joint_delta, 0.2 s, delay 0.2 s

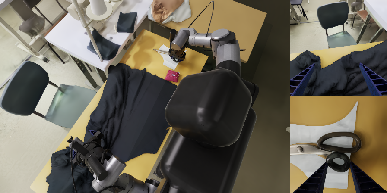R joints -24 -73 41 -65 -74 56 -6, 281 -583 19, 1 -24 -97, -100 -8 1, 52. L joints -9 9 8 -139 15 85 91, 442 223 254, 82 -12 -57, -14 -99 2, 103. Camera 139 137 1059, 18 -31 -94, -87 -50 0

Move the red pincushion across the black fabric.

R500499500500501500500521
